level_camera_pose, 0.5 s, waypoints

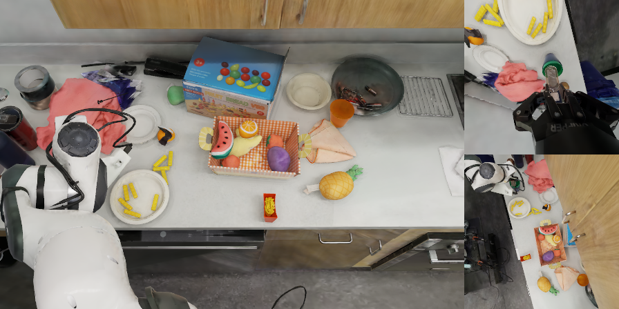R -422 877 415, -42 87 25, -51 0 -86, 32. Camera 1073, 0 89 46, 100 0 0
R394719354458587525449500414032

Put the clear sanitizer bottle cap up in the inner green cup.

R387721356450582528451500413000
